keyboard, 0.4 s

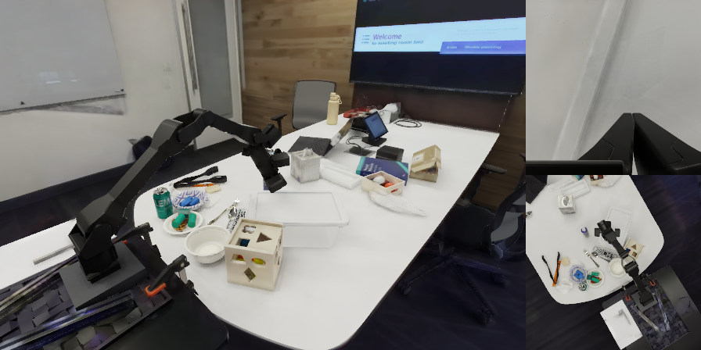R 45 471 847, 42 89 19, 27 8 -96, 0. Camera 638, -1 45 90, 100 2 0

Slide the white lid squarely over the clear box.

> a86 f3 w3 k4 e12 j6
